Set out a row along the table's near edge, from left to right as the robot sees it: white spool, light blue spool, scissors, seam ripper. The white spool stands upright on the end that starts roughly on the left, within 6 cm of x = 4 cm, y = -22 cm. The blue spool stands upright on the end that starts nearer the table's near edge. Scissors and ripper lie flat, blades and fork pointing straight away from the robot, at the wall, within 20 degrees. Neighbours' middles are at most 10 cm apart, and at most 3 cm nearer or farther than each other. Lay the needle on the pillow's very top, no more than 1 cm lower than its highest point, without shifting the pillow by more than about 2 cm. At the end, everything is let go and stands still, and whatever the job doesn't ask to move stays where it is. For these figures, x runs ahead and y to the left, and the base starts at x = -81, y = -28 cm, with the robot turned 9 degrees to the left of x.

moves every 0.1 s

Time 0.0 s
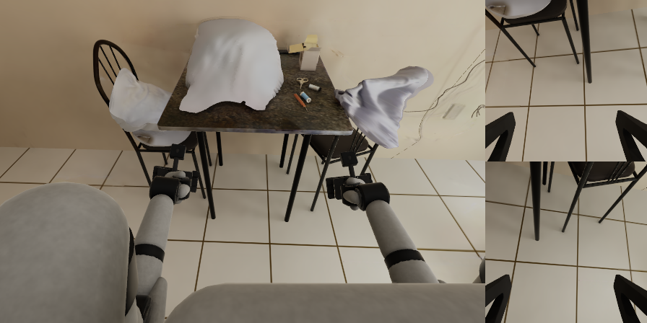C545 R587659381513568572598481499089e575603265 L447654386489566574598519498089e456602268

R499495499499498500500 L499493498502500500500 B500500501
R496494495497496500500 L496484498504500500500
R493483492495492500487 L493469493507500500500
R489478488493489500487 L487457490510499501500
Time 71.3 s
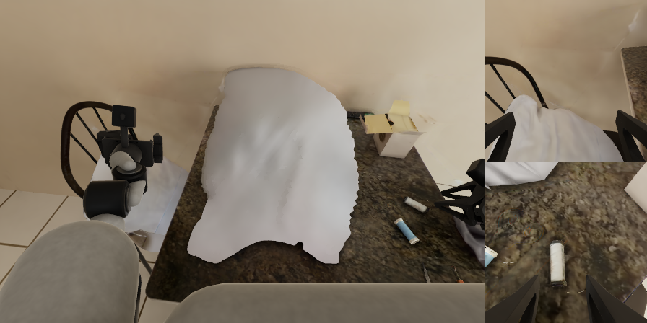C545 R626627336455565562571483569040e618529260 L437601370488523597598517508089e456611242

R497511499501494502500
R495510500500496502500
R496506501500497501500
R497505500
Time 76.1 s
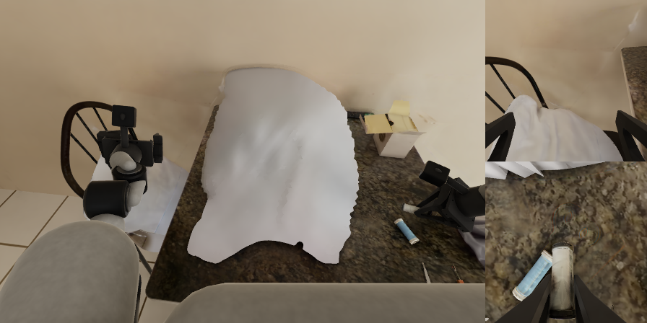C545 R609628327470589535563490577019e614515256 L437601370488523597598517508089e456611242

R478487488490497485490
R476491488490496485490
R474493488490495486490e497494502
R475495486490496486490e498498506
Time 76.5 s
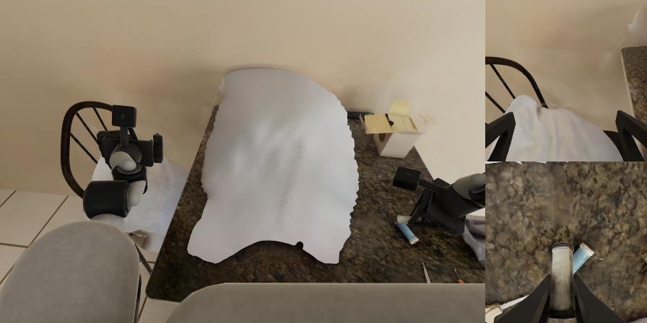C545 R599625319489598518558492581019e612510256 L437601370488523597598517508089e456611242

R476497485490497486490
R478500481489497484490
R473497485490495485490
R473497486490495486490
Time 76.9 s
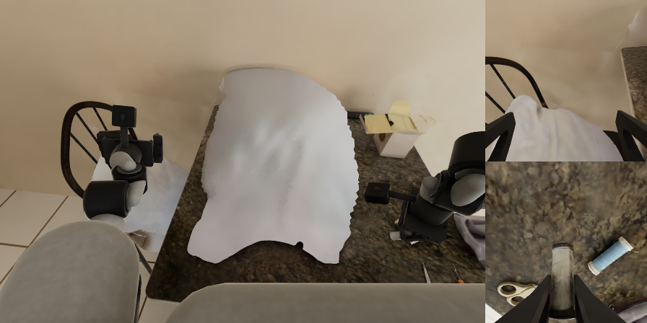C545 R591625310510599500554494584019e608511265 L437601370488523597598517508089e456611242

R473499486490495485490
R472501486490494485490e485518540
R471506481489494486490e483526542
R472509480489495486490
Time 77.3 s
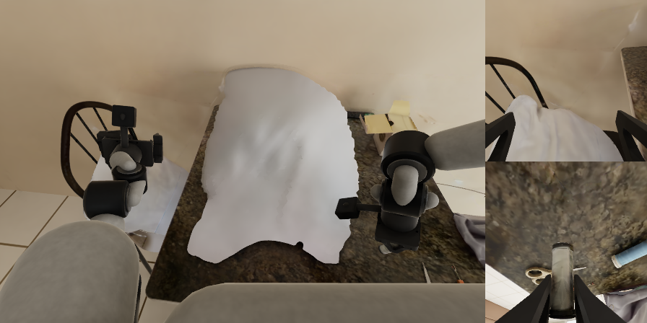C545 R582625302533594487548496588019e601516279 L437601370488523597598517508089e456611242

R472510481489495485490
R475509486491495485490
R482506493495496491490e440488530
R485501503499495492490
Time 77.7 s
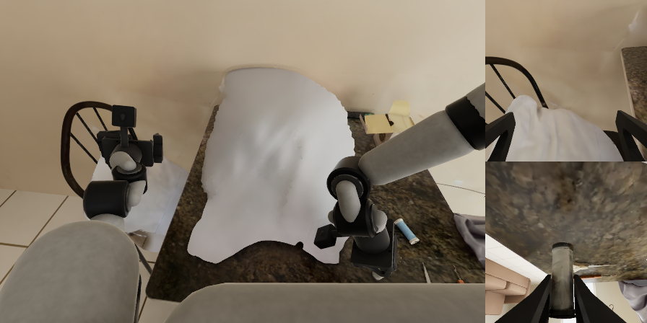C545 R574629294549584476544500590019e582520294 L437601370488523597598517508089e456611242

R484503504499496492490
R486506496497496492490
R487504500499497496490e461499508
R492505504501498498490
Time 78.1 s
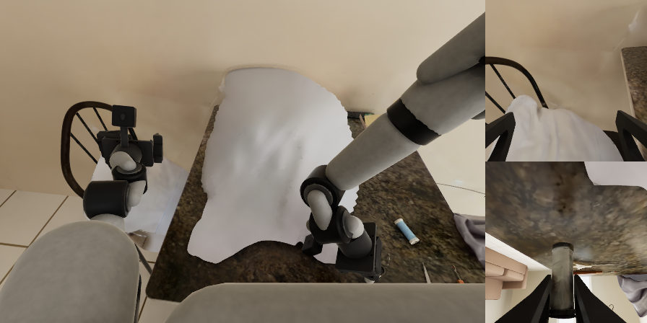C545 R570630292557578474541501591019e567520299 L437601370488523597598517508089e456611242

R495506504501499498490
R495508503
R496509501500499499490e483505503
R497507501e482502502
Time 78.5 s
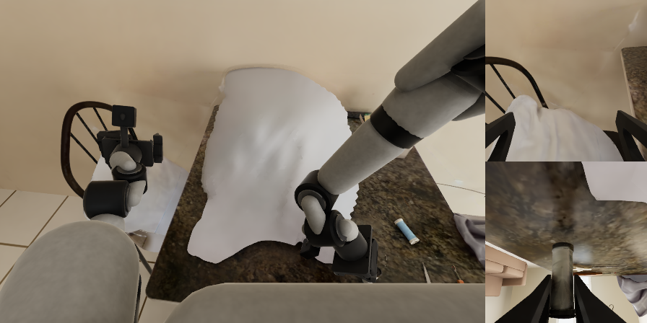C545 R570633291559576474541500591019e562521300 L437601370488523597598517508089e456611242

R495506503
R496506505
R499505504501500500524
R498503502501500500524
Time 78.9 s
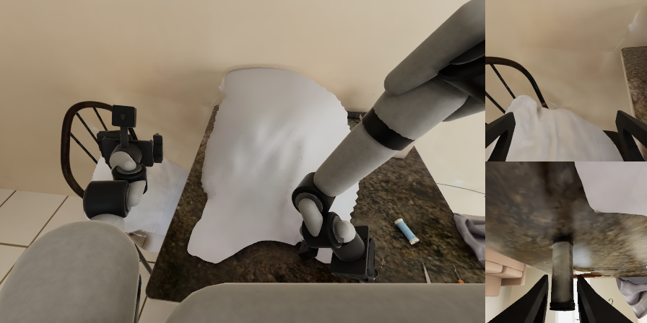C545 R570634292559576474540500592032e560522300 L437601370488523597598517508089e456611242

R497502502501499500518
R497502503
R498502504
R498502504
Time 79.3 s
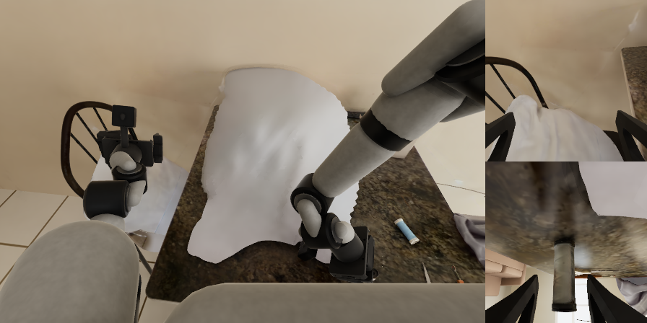C545 R569634292559576474540500592042e560522300 L437601370488523597598517508089e456611242

R498501502
hold
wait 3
R499496501
R497492502
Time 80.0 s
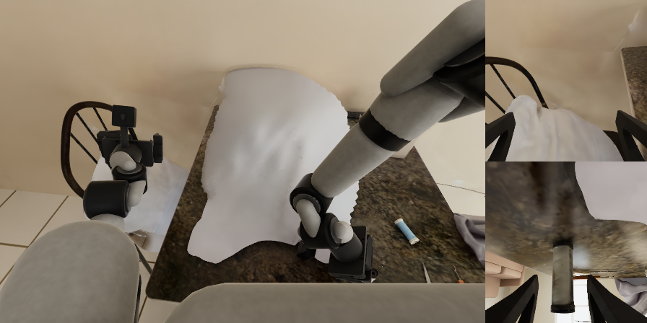C545 R569634293559577475539499592042e559522300 L437601370488523597598517508089e456611242

R493482503
R490473504
R500472509500505502500
R513475515500509503500e517475488
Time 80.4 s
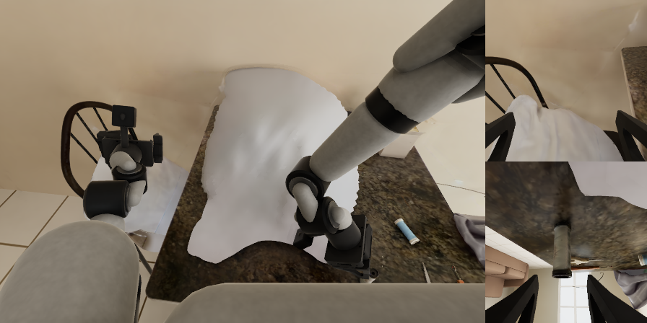C545 R567626295557578472543501590042e561515298 L437601370488523597598517508089e456611242

R526480521502511502500e528482489
R529485521503511502500
R530488522503513503500
R521491514501509502500
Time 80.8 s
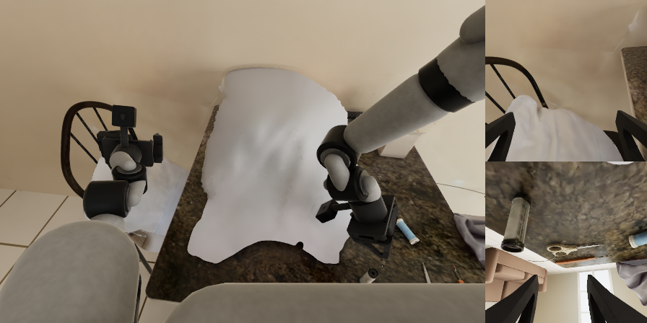C545 R578621302549580466556500583042e572511294 L437601370488523597598517508089e456611242

R520493516503509503500e533503492
R523494518503512504500e537506491
R530496514502514503500
R532500514502516502500
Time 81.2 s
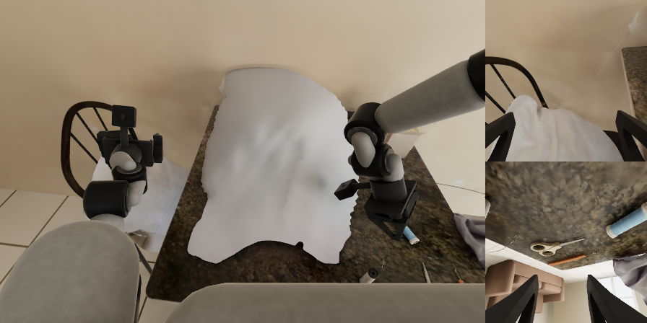C545 R587619310540584463569499573042e582512291 L437601370488523597598517508089e456611242

R527504517503517504500
R519503513503511503500
R519504512503512503500e516509497
R520507516504516504500e516513499
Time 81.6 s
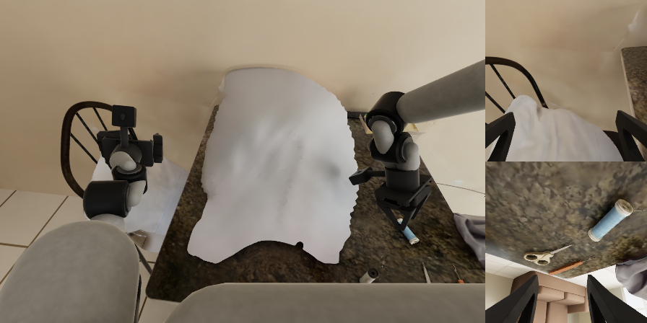C545 R594621317528588461581500558042e587515290 L437601370488523597598517508089e456611242

R522504511503512501500
R518505505503512501500
R511508507504515503500
R512506507503512502500
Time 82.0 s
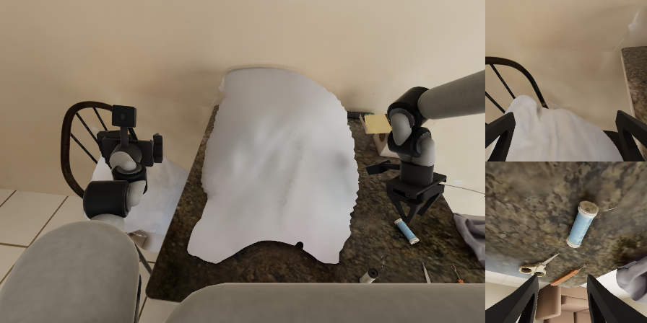C545 R602624320520590461591499542042e590519290 L437601370488523597598517508089e456611242

R511507505503511502500
R506509506504513503500
R508508506504512502500
R507507502502507501500
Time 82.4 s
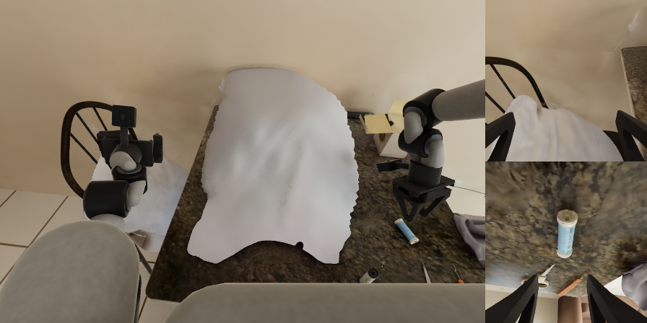C545 R605627322512592462596499529042e592522290 L437601370488523597598517508089e456611242

R502507502501504501500
R501506502501504501500
R502506503502504500500
R500504503
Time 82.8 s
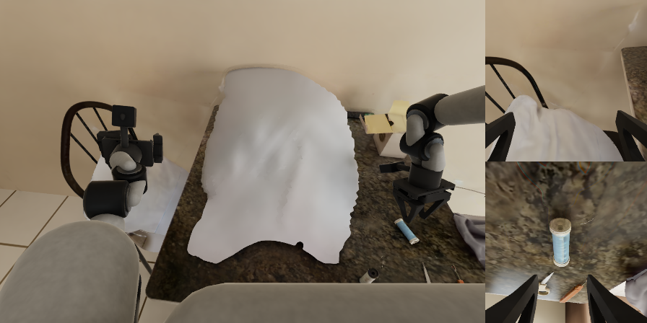C545 R606630323510592463597499524042e593525291 L437601370488523597598517508089e456611242

R499504501
R499505502
R499504502
R498501502
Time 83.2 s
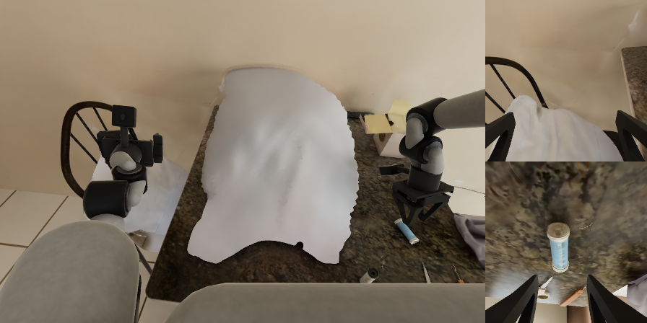C545 R606632323510592463597499523042e593526291 L437601370488523597598517508089e456611242

R498499502
R498499502
R498499502
R498499502
R499499501
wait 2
R499505501
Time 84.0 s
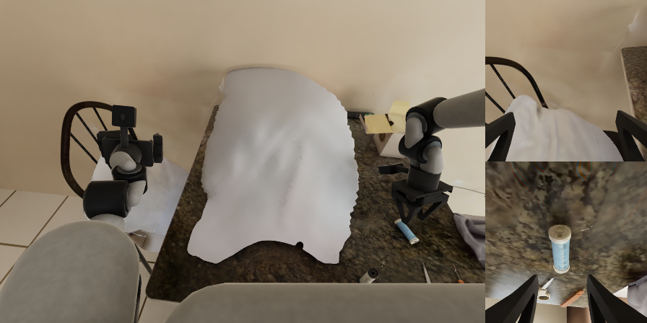C545 R606632323509593464597499523042e593526291 L437601370488523597598517508089e456611242

R499510500500499500500
R499518499
R499522498499498500500
R500519499
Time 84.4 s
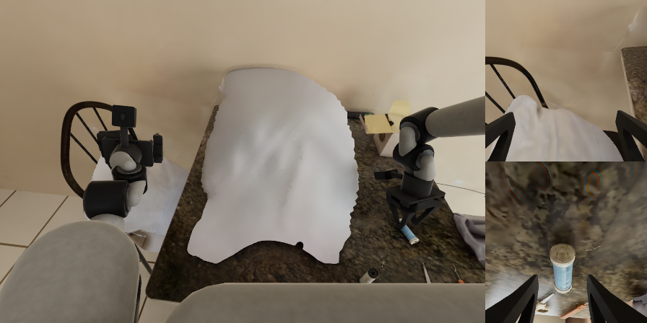C545 R605638323509593464597500525042e592530293 L437601370488523597598517508089e456611242

R499515499
R499510500
R500507499
R501503499500500500468
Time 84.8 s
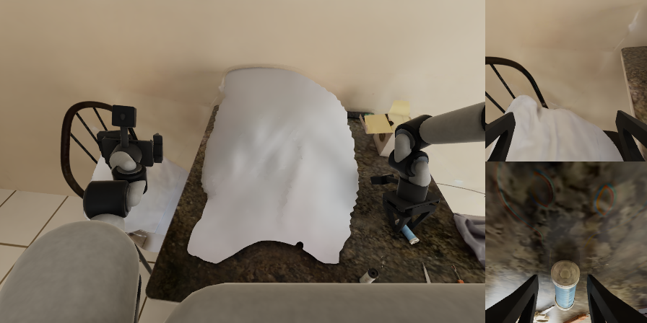C545 R605642323509593464597500525035e591533294 L437601370488523597598517508089e456611242

R501501500500500500468
R501500500500500500481
R501500500500500500492
R501500500500500500492
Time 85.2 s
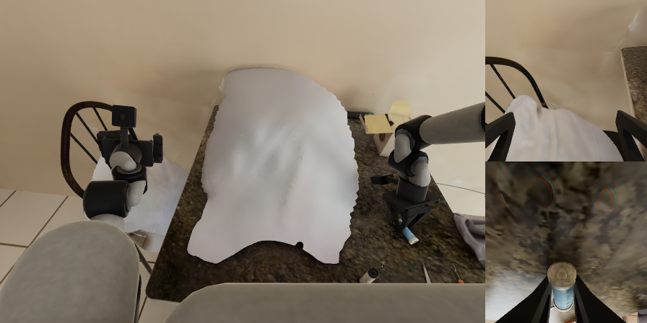C545 R605642323509593464597500525019e591533294 L437601370488523597598517508089e456611242

R501500500500500500492
R501494500
R501487500
R501476499
R501466499
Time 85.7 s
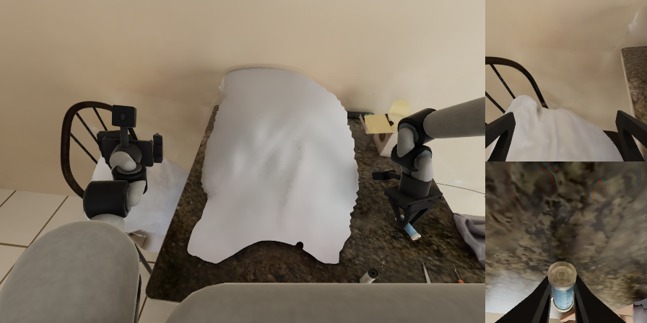C545 R605636324509593465597500526019e592530293 L437601370488523597598517508089e456611242

R501476499
R501491498
R500499495
R499500494
R499500494
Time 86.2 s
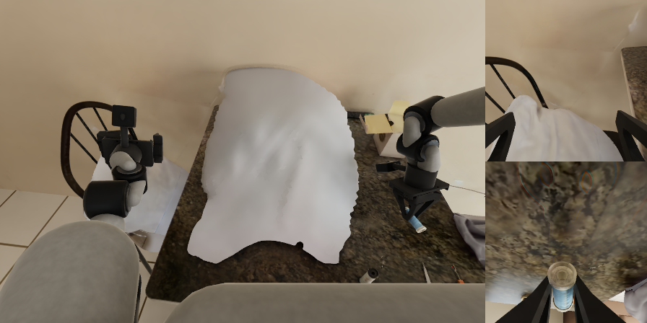C545 R605632325509593466597500526019e592526291 L437601370488523597598517508089e456611242

R500500495
R501500497
R501500498
hold
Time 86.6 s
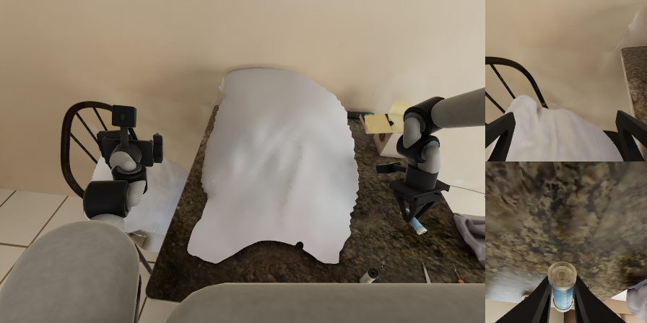C545 R605632324509593465597500525019e593526291 L437601370488523597598517508089e456611242

hold
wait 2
R498498498503499501490
R497497496505498501490
R497493494512496503490
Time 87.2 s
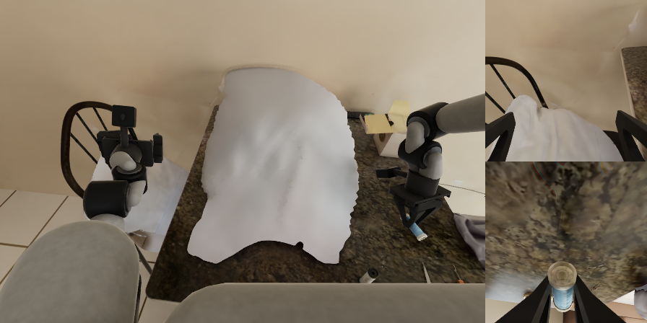C545 R603633321508595468596501528019e596523288 L437601370488523597598517508089e456611242

R496488495518494504490
R496485490519494505490
R496484491519495506490
R496485492520494506490
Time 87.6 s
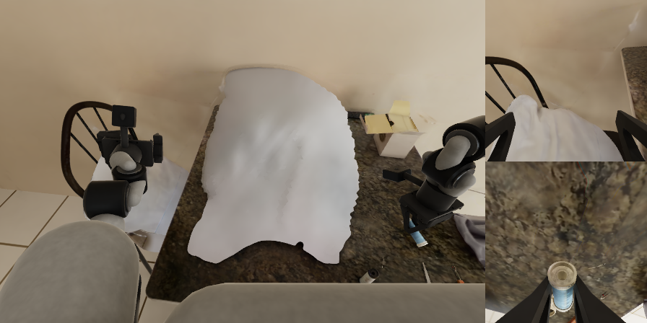C545 R600629315501600493593502536019e605513272 L437601370488523597598517508089e456611242

R497486492520494506490e524487449
R496488491519494507490e523494448
R496491492519495507490
R495494490518495508490
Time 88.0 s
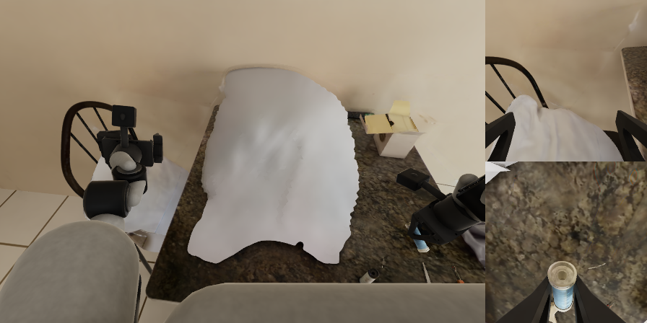C545 R597626310490598518589500545019e612510253 L437601370488523597598517508089e456611242

R494495487518494509490
R494493491519494509490e509504455
R493494490518494509490e507506458
R493497487516495511490
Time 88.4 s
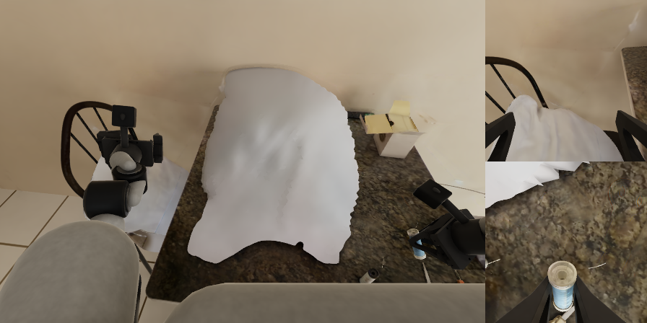C545 R593623306475588541584499554019e615511237 L437601370488523597598517508089e456611242

R495498485515495511490
R494499485515494510490
R496500486515494510490
R496504485515493511490
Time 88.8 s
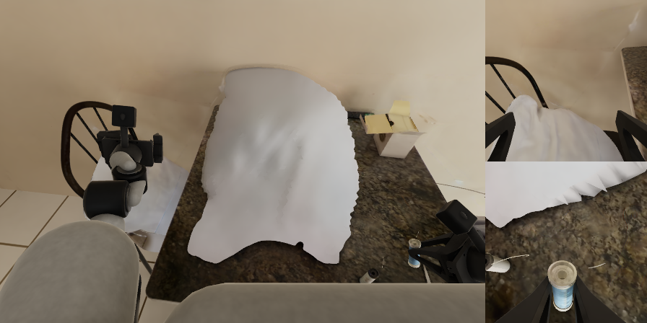C545 R590622301457570557579500561019e616513234 L437601370488523597598517508089e456611242

R495507483514493511490
R492510482513493511490
R489510483513492512490e512533531
R490512484511492512490e511538526
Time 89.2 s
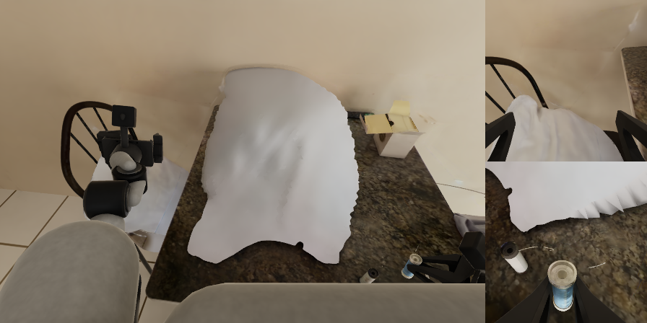C545 R586624296441549564573499569019e619522245 L437601370488523597598517508089e456611242

R493511483509495511490
R497513481504497506490
R494508494503497504490
R497506502503498503490
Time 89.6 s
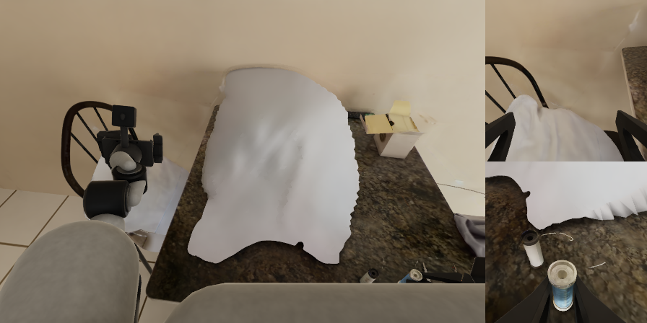C545 R585629290435540564570501571019e621532250 L437601370488523597598517508089e456611242

R499506503503499502490
R497507499
R498504501e502508499
R499503503e502507498
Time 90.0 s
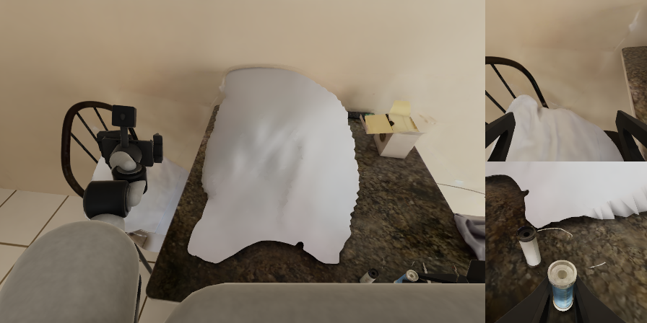C545 R585631291434537565570499571019e621537252 L437601370488523597598517508089e456611242

R500505500
R499505496500499500525
R499501499501499500525
R500499503501499500518
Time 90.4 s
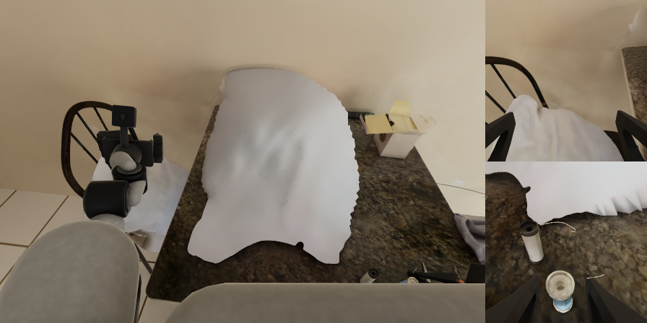C545 R585632290434538565570500571041e622538252 L437601370488523597598517508089e456611242

R500499503
R500499503
R500499504
R500499504
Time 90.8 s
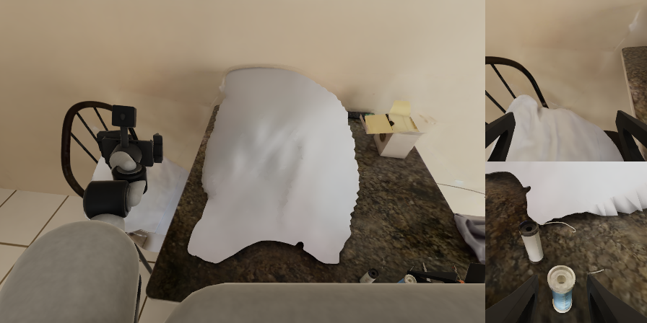C545 R585632290434538564570500572042e622538252 L437601370488523597598517508089e456611242

R500499502
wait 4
R501497498
R502493497
R506485494
R511478491
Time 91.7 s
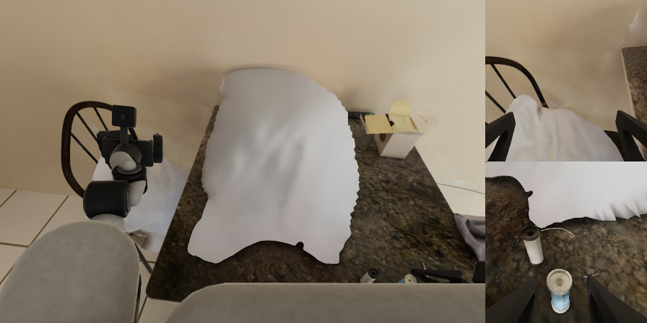C545 R586629289432537564568500573042e622535250 L437601370488523597598517508089e456611242

R515474487
R519473486
R527471481500502500507
R534469476500502500507
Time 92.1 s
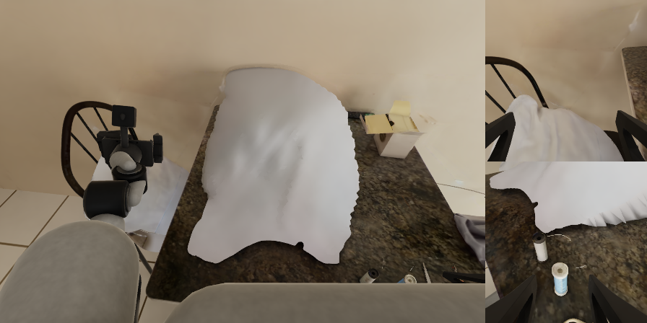C545 R594618283432536564568500573046e621525243 L437601370488523597598517508089e456611242

R538471472499501499510
R540472472499501498507
R529480478499502499510
R520488484499502499507
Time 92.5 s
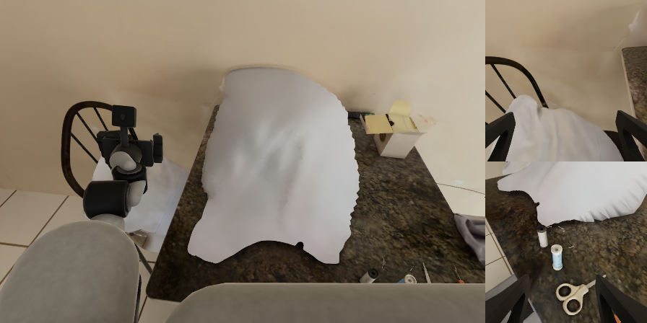C545 R607608274433536564569500573058e619519238 L437601370488523597598517508089e456611242

R508495493
R504498497
R502500498
R502500498
R502500498
R502500498
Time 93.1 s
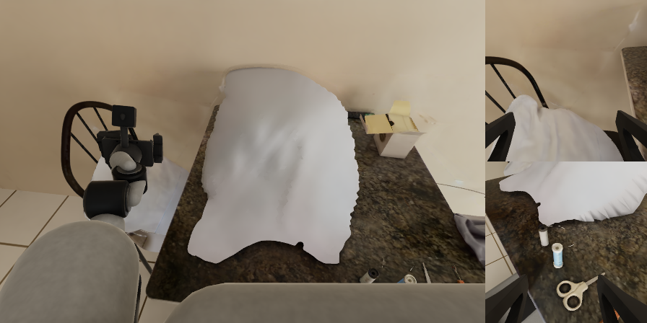C545 R608607273432537564569500573060e619518238 L437601370488523597598517508089e456611242

R501500499
R501499499
hold
hold
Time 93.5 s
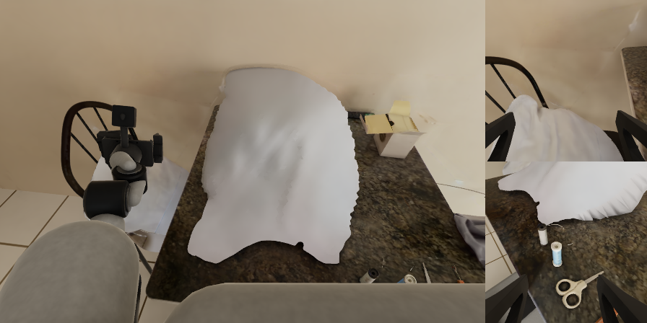C545 R608607272433537564569500572060e619518237 L437601370488523597598517508089e456611242

hold
hold
hold
hold
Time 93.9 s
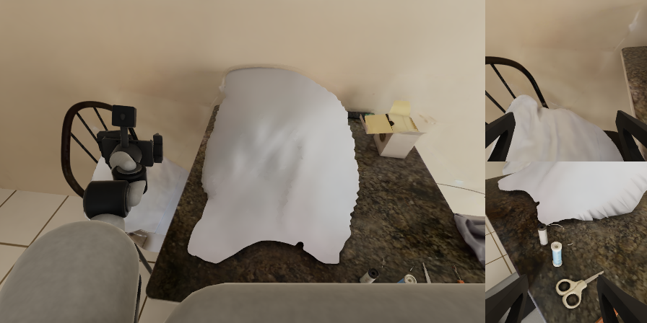C545 R608607272433537564569500572060e619518237 L437601370488523597598517508089e456611242

hold
hold
hold
hold
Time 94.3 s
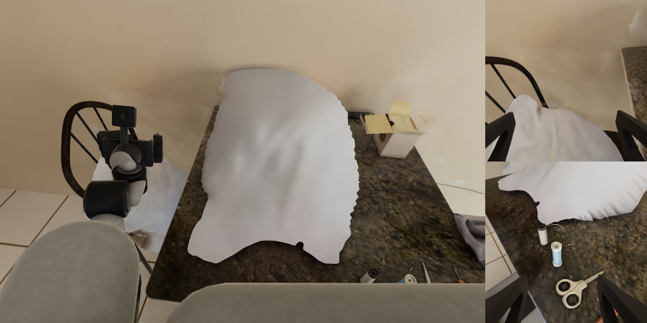C545 R608607272433537564569500572060e619518237 L437601370488523597598517508089e456611242

hold
hold
hold
hold
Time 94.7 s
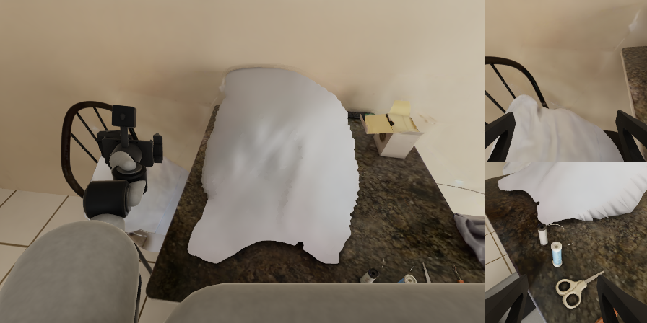C545 R608607272433537564569500572060e619518237 L437601370488523597598517508089e456611242

done
